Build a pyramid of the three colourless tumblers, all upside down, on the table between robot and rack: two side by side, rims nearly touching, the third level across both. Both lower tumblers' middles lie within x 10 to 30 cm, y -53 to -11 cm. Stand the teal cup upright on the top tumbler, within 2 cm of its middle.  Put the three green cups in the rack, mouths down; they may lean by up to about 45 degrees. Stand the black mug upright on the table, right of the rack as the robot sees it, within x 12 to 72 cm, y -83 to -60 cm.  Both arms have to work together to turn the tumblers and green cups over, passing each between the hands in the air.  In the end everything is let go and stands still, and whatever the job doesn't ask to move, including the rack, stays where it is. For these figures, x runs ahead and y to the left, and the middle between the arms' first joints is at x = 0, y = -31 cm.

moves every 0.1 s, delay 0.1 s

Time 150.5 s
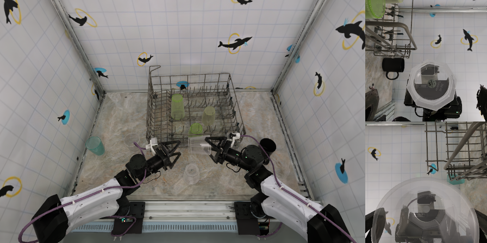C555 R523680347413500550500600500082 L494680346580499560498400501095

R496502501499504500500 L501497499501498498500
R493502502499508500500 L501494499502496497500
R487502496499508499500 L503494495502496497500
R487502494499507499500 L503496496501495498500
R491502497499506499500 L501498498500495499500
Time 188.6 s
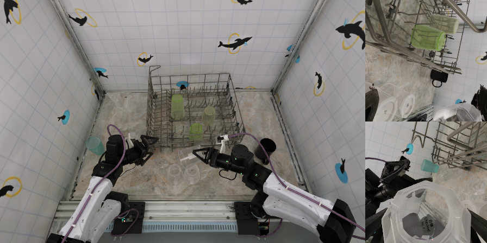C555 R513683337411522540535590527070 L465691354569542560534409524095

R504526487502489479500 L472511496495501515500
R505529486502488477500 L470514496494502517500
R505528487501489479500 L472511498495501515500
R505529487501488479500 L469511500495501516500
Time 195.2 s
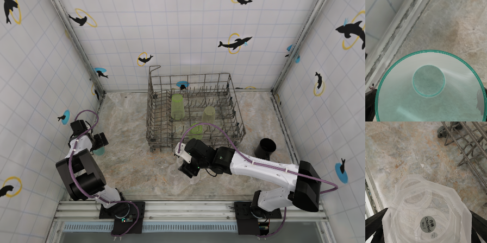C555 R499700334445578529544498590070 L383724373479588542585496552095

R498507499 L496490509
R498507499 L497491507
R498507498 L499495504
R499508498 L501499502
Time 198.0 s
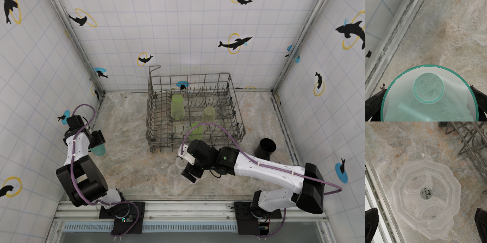C555 R504697331448581527543498590095 L387713371483589542588495547076

R516475493 L548478480498520498500
R522477498500504500500 L549480476498520498500
R528481504500508500500 L549485472496520498500
R534485509499510500500 L549489469495520497500
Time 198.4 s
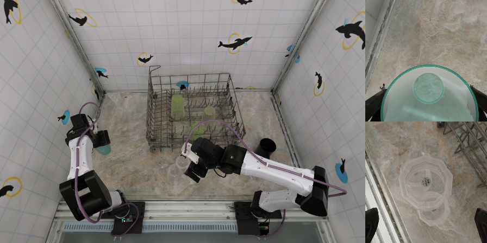C555 R507692330449582527544498590095 L399704368490588547595495531076

R527488509500509500500 L537496474494515497500
R528488509500510500500 L536495474494515497500
R529488509499510500500 L538493473495516497500
R535486512499512500500 L544487471496518498500
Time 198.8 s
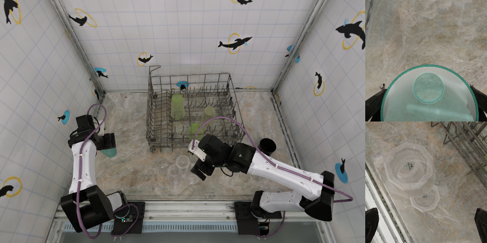C555 R515690331452583529552499586095 L409701363496589546598495517076

R537483512500513501500 L545482471497520498500
R537482509499512501500 L545480471497520499500
R535483507499512500500 L540479474498519499500
R536485508499512500500 L540475475500520499500
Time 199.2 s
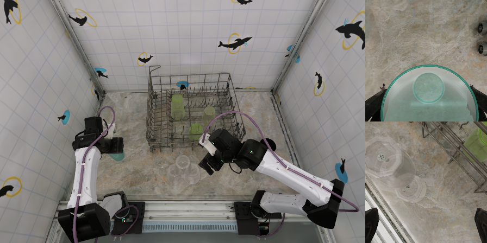C555 R524686336457583535563500578095 L422696356505589544600495498076

R537487508498512500500 L539474475500520499500
R535489508498512500500 L536477477500518499500
R533487507499511501500 L537478477500519499500
R532486506499510501500 L537479476499519500500
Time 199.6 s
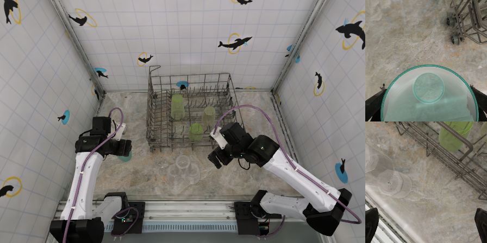C555 R535682340463584540573500568095 L434689352513589544598496479076

R529487505499509502500 L533480477499517500500
R524486505501507502500 L532479477500516500500
R518487504502504502500 L531480476500514500500
R514487504502502502500 L529481477500513500500
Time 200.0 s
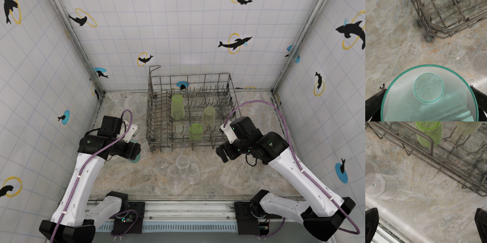C555 R543679344469584544582500557095 L447684347523588541590496458076

R509490501502500502500 L527481477500512501500
R504493497502498502500 L526481476500512501500
R500495495501496502500 L525482477500512502500
R500495495501496502500 L525482478499511502500
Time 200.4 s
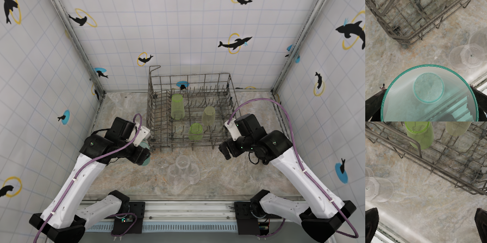C555 R546678346470583546584500554095 L460678340533587537580495440076

R500496495501497502500 L525482479499511502500
R500496495501497502500 L526480479499511501500
R501496496501498502500 L515486485500506501500
R500498498 L514486486500506501500
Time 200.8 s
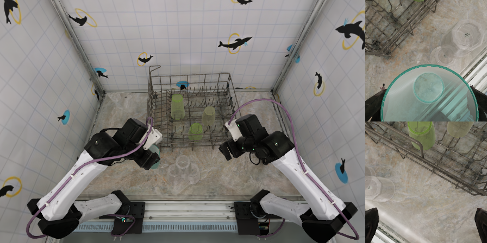C555 R546677345468583547583500555095 L471672333540586531569495427076

R500500499 L513487487500506502500
L517485487500508501500
L514487489501507501500
L509490490501505501500
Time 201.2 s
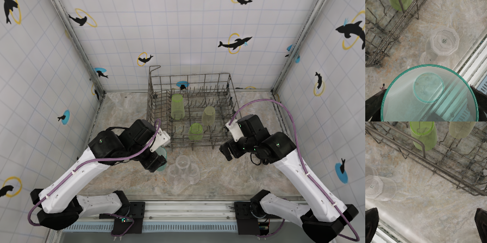C555 R546676344467582546583501556095 L478668329544586527561494421076

L504492492500503502500
L503494495500502502500
L503497497501502502500
L504498496501503502500
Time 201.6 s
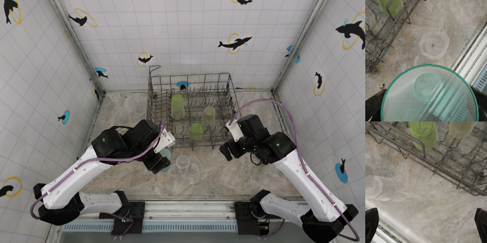C555 R546676344467582546583501556095 L482666327545586525556494418076

L504498497501504501500
L505497498501504501500
L506496498502504501500
L506495498502505500500
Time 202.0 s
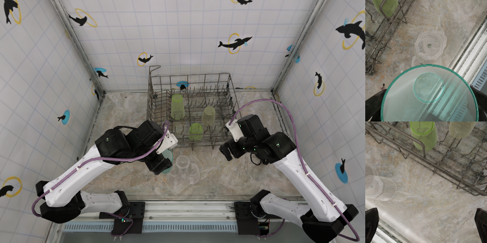C555 R546676344467582546583501556095 L484666326545586523554494416076

L504494498502504500500
L502494500502503499500
L501494500502502499500
L501494500502502499500
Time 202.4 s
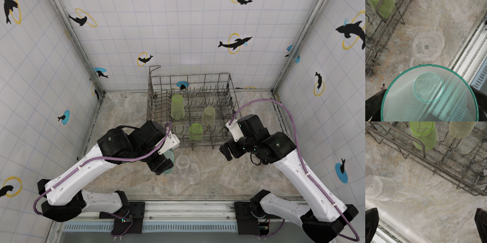C555 R546676344467582546583501556095 L485666326545587522553494415076

L500494500
L500495500
L500497499
hold
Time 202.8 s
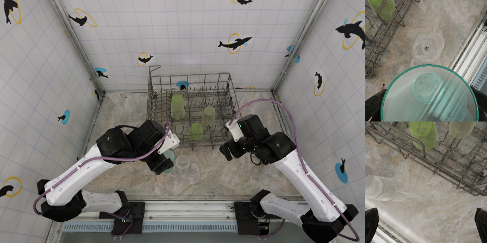C555 R546676344467582546583501556095 L485665326546586522552495415076

hold
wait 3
L510501507501500499500
L522500514502500498500
L531503520
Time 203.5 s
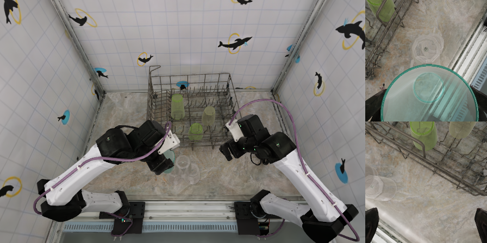C555 R546676344467582546583501556095 L486665326546586522551495414076

L537504524502500498500
L536504524502500497500
L532502522503500497500
L525501518503499496500
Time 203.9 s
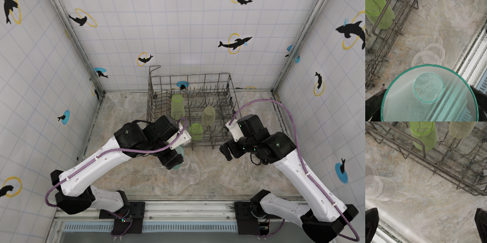C555 R546676344467582546583501556095 L495668331544587521551495414076

L518504514502499496500
L513507510502499497500
L510510509
L507515507
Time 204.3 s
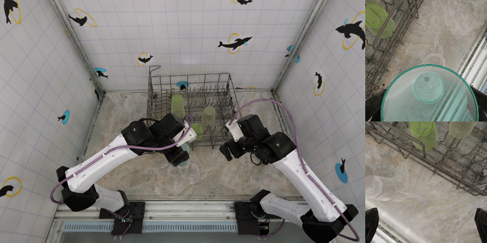C555 R546676344467582546583501556095 L500668334547585523550495414076

L505517505
L504517505
L503512504
L502510504
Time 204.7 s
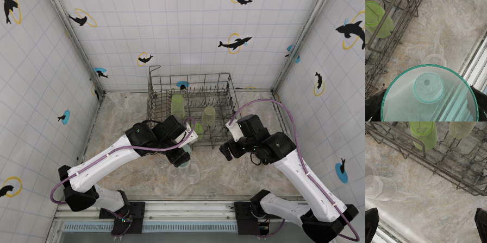C555 R546676344467582546583501556095 L501672335546586522551495414076

L501509503
L500508502
L500504502
L500500502
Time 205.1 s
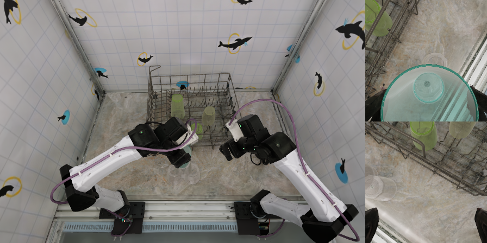C555 R546676344467582546583501556095 L501675335545587522551495414076

L500500502
hold
L499500502
L499500502
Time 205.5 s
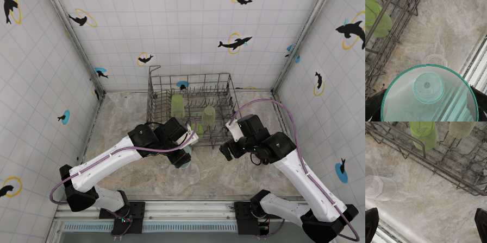C555 R546676344467582546583501556095 L501675335546586522551495414076

hold
hold
hold
hold
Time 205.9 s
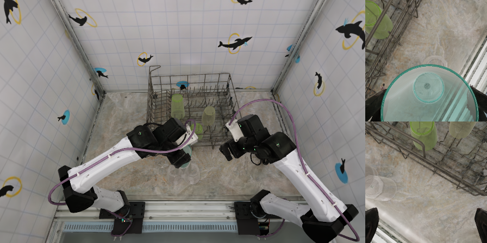C555 R546676344467582546583501556095 L501675335547585523550495414076

hold
hold
L499500500500500501520
L499500500500500501520
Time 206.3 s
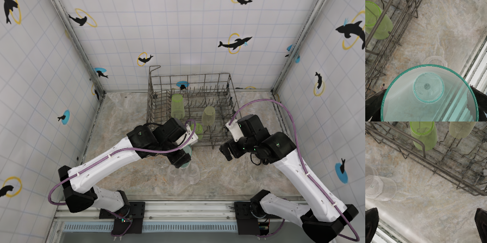C555 R546676344467582546583501556095 L501675335547585523550495414079

L499500500500500501512
hold
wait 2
L489494494498500504500
L479488488496500507500
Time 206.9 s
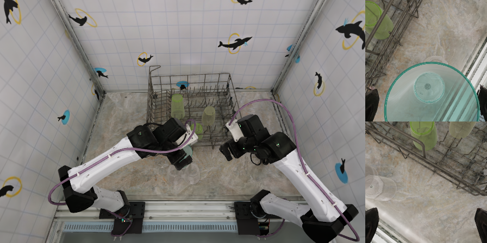C555 R546676344467582546583501556095 L501675335547585523551496414095

L478474487497500505500
L480466488498500503500
L476476485498500502500
L472489483498500503500
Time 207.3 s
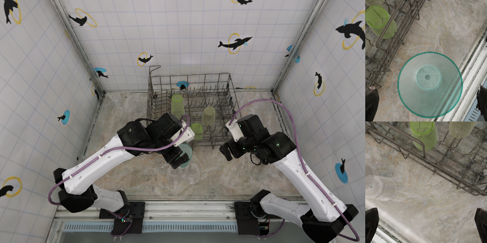C555 R546676344467582546583501556095 L498665333548584524551496414095

L470501482497500504500
L475502485498500504500
L478507487497500504500
L482512489497500505500
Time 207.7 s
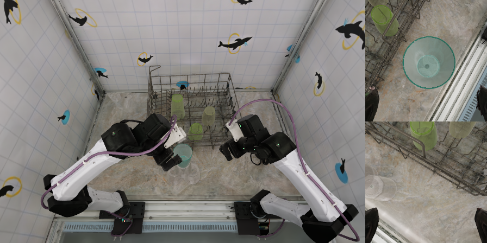C555 R546676344467582546583501556095 L491660329550583525550496414095

L484513490497500505500
L485511491497500505500
L486509492497500504500
L486510492497500504500
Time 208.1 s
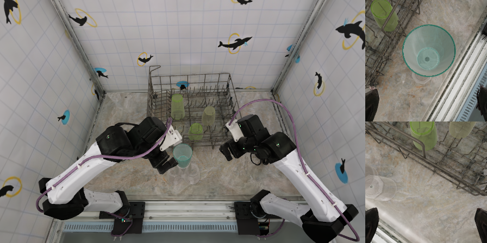C555 R546676344467582546583501556095 L488661327549583525551496414095

L486511491497500504500
L488510493497500504500
L490509494497500504500
L493509496497500504500
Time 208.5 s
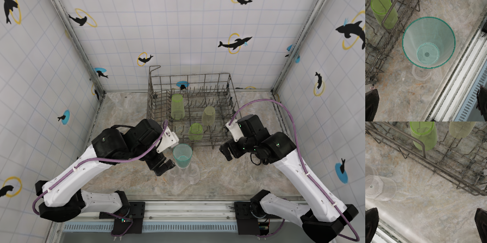C555 R546676344467582546583501556095 L486661326550583525550496414095

L494509496497500504500
L494509496497500504500
L494509496497500504500
L495507497498500504500
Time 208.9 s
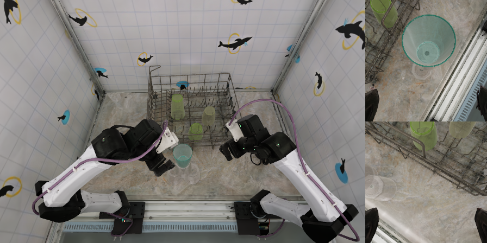C555 R546676344467582546583501556095 L485662326549584524551496414095

L496504498
L498502499
hold
hold
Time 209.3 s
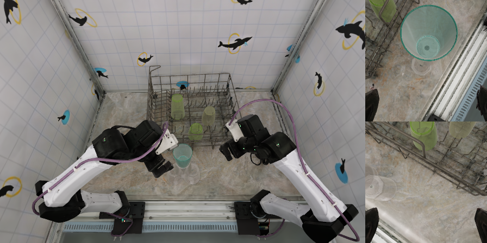C555 R546676344467582546583501556095 L484663325547585523551496414095

hold
hold
hold
hold
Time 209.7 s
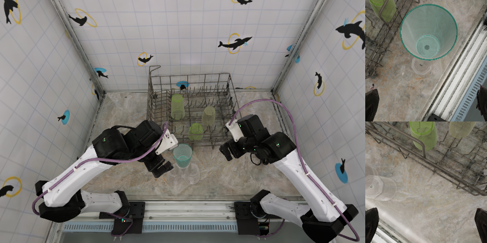C555 R546676344467582546583501556095 L484664325546586523551496414095

hold
hold
hold
hold
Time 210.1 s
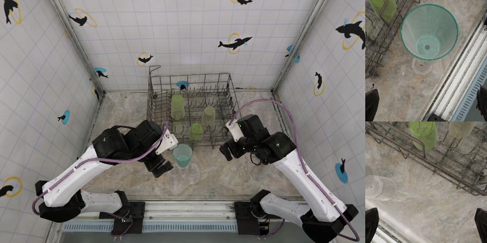C555 R546676344467582546583501556095 L484664325546586523551496414095

hold
hold
hold
hold
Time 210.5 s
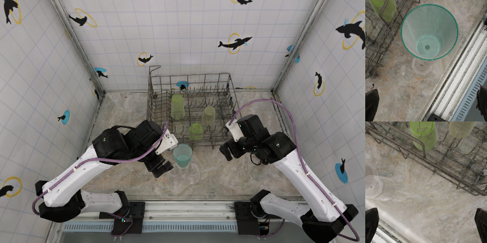C555 R546676344467582546583501556095 L484664325546586523551496414095

done
